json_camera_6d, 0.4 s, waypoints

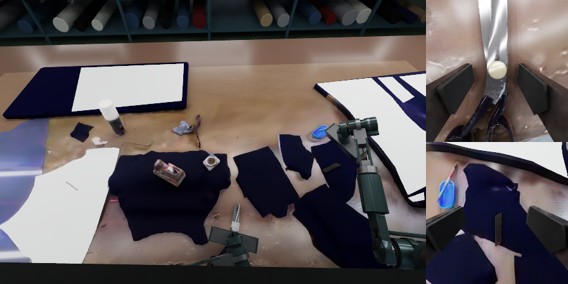R 568 35 865, 55 27 79, 44 71 -55, 80. L 74 365 768, 7 41 91, 97 19 -16, 53. Base. Head 0 52. Camera 844, 0 -62 -79
{"right": {"position": [0.568, 0.035, 0.865], "rotation": [0.708, -0.652, -0.272, 0.444, 0.710, -0.547], "gripper": 0.080}, "left": {"position": [0.074, 0.365, 0.768], "rotation": [0.239, -0.891, 0.385, 0.969, 0.190, -0.160], "gripper": 0.053}, "base": [0.000, 0.000, 0.000], "head": [0.009, 0.906]}

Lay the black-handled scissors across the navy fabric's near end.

{"right": {"position": [0.568, 0.034, 0.864], "rotation": [0.708, -0.652, -0.271, 0.443, 0.710, -0.548], "gripper": 0.079}, "left": {"position": [0.072, 0.364, 0.768], "rotation": [0.238, -0.891, 0.387, 0.969, 0.194, -0.150], "gripper": 0.000}, "base": [0.000, 0.000, 0.000], "head": [0.008, 0.906]}
